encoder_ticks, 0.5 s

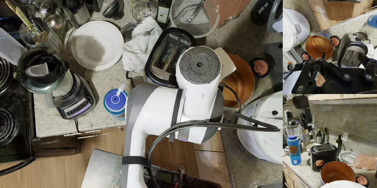R joints -3 -24 3 -125 -8 109 0, 461 -29 383, 12 -15 -98, -1 99 -15, 88. Camera 264 84 1147, 19 4 -98, 24 -97 0
2017,1775,2082,620,1958,3286,2046,88

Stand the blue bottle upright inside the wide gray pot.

2052,1767,2130,614,2009,3251,2118,88
